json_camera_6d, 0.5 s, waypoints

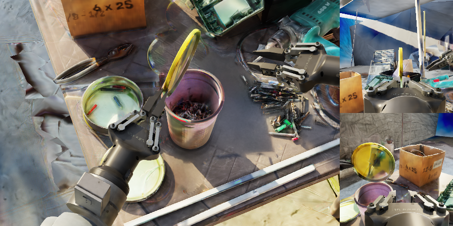R 155 -97 910, -82 -19 54, 46 -78 43, 26. L -10 -34 857, 46 -78 43, 88 45 -13, 6. Camera 966, 0 -48 -88
{"right": {"position": [0.155, -0.097, 0.910], "rotation": [-0.338, -0.602, -0.724, 0.464, -0.776, 0.428], "gripper": 0.026}, "left": {"position": [-0.010, -0.034, 0.857], "rotation": [0.097, -0.440, -0.893, 0.883, 0.452, -0.127], "gripper": 0.006}}

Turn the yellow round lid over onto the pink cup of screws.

{"right": {"position": [0.171, -0.038, 0.926], "rotation": [-0.306, -0.595, -0.744, 0.467, -0.774, 0.427], "gripper": 0.026}, "left": {"position": [-0.009, -0.033, 0.858], "rotation": [0.662, -0.015, -0.749, 0.588, 0.630, 0.507], "gripper": 0.000}}
